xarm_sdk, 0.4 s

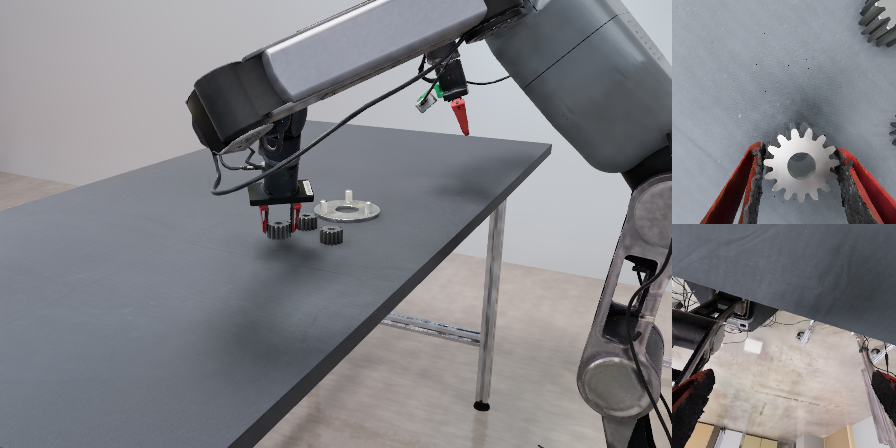R 145 -280 165, -35 2 -94, 25 -96 -11, 94. L 348 174 40, 21 -27 -94, -78 -63 1, 42. Camera -253 1179 437, 42 -85 -32, -90 -44 1
right.set_servo_cartesian([144.7, -280.3, 165.5, -173.5, 19.2, 16.5])
right.set_gripper_position(845)
left.set_servo_cartesian([347.9, 174.1, 40.2, 179.6, -20.3, -51.1])
left.set_gripper_position(376)

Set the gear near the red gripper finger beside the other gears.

left.set_servo_cartesian([361.5, 150.9, 38.1, 179.6, -20.1, -50.9])
left.set_gripper_position(0)
